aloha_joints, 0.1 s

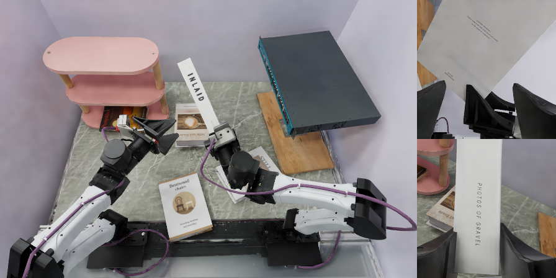R joints 68 67 42 26 49 -17, 253 -38 299, 94 33 1, 31 -91 27, 39. L joints -27 46 27 20 10 -90, 259 104 310, 80 -59 4, -3 1 100, 83. Camera -179 8 966, 52 -2 -85, -2 -100 2
[-0.464, 0.804, 0.474, 0.357, 0.171, -1.566, 0.94, 1.182, 1.174, 0.734, 0.458, 0.853, -0.296, 0.44]

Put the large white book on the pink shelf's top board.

[-0.470, 0.810, 0.459, 0.371, 0.150, -1.569, 0.94, 1.231, 1.269, 0.730, 0.546, 0.931, -0.964, 0.31]
